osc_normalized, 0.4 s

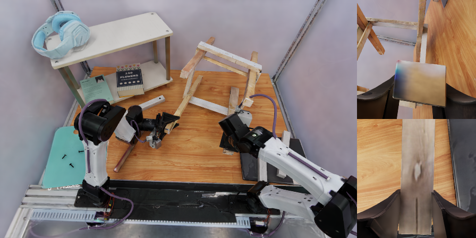R 213 -206 120, 60 -10 -79, -21 -98 -4, 41. L 317 19 107, -4 -100 -2, -27 3 -96, 33. Camera -173 15 846, 57 -1 -82, 3 -100 3

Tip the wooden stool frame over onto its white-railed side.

[-0.002, -0.002, 0.002, 0.008, 0.002, -0.002, 1.00, 0.000, -0.002, 0.004, -0.008, 0.002, -0.001, 1.00]
